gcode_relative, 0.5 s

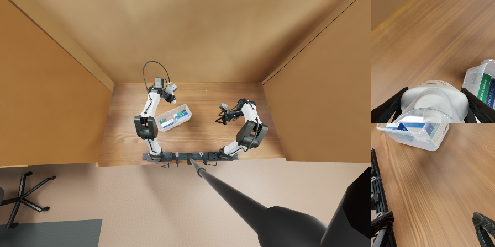R 284 -228 150, 2 72 -69, 76 -46 -46, 92. L 475 149 170, 41 -38 -83, -70 -71 -2, 61. Camera -19 43 922, 32 -1 -95, -1 -100 0

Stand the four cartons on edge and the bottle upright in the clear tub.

T1 G91 G1 X0.0 Y0.0 Z0.0 A0.0 B0.0 C0.0 S92.7
T2 G91 G1 X-34.3 Y11.8 Z10.2 A-0.5 B0.6 C20.1 S50.9
